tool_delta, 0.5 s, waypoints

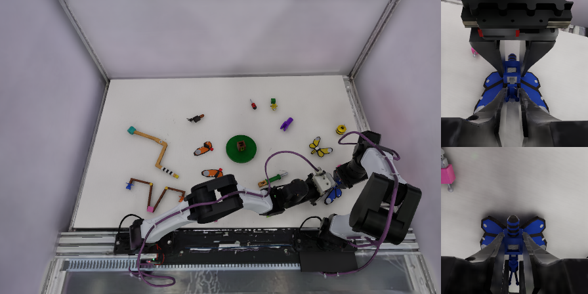R 402 930 348, 14 99 6, 35 1 -94, 20. L 354 916 330, 93 13 35, 36 -1 -93, 12. Camera 968, -3 88 48, 100 3 0

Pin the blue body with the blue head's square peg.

R500501500500500500480 L515497517500505499488
